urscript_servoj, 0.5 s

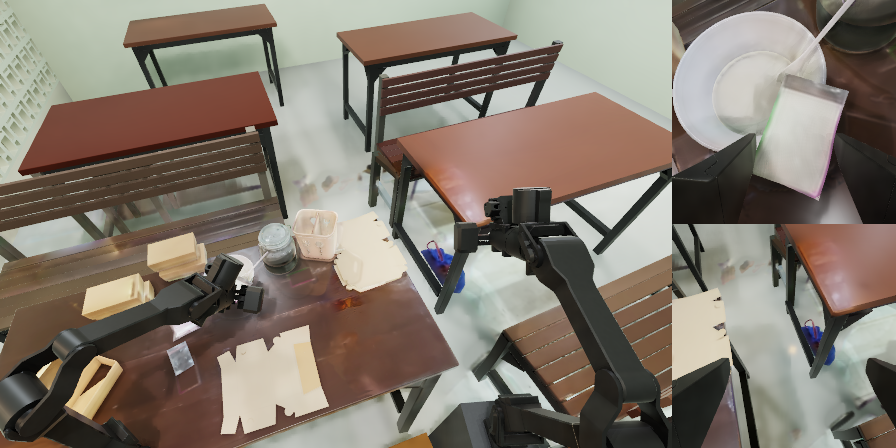R joints -1 70 74 -44 0 0, 354 -407 275, 76 -1 -65, -2 -100 -1, 86. L joints -37 94 61 -25 -21 -18, 353 212 95, 61 0 -80, -18 -97 -14, 48. Camera -111 -55 854, 67 -2 -75, -6 -100 -3
servoj([-0.0240, 1.2283, 1.2845, -0.7623, -0.0074, 0.0087]) # right
rq_move(0) # right
servoj([-0.6477, 1.6414, 1.0612, -0.4450, -0.3726, -0.3137]) # left
rq_move(114) # left

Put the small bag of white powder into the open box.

servoj([-0.1323, 1.2308, 0.9442, -0.8877, -0.3775, 0.1776]) # left
rq_move(121) # left
